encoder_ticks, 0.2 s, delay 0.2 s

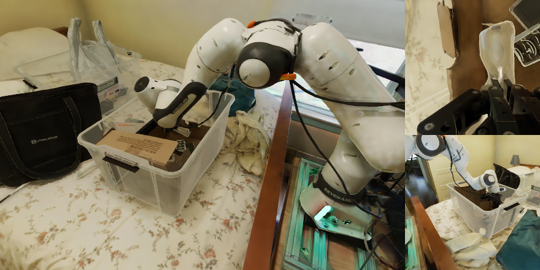R joints 8 54 -14 -86 -26 131 18, 678 -143 87, -8 -51 -86, -2 86 -51, 8. Camera 211 571 716, 32 -72 -62, -89 -45 5
2139,2666,1889,1065,1753,3534,2250,8

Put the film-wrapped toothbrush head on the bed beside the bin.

2170,2526,1889,967,1752,3487,2246,0
